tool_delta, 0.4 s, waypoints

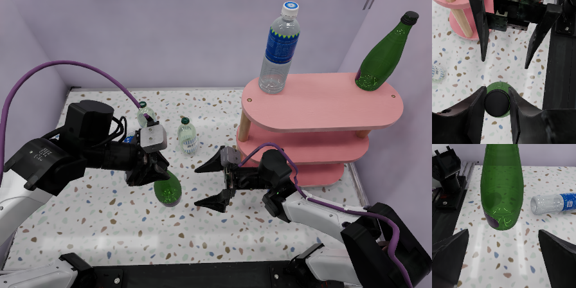R -35 633 285, -100 -1 -4, -4 -2 100, 86. L -106 539 281, 84 51 18, 22 -1 -98, 28. Camera 838, 1 84 55, 100 -2 0

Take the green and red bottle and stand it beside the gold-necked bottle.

R492508527495500503500 L500500500500500500472
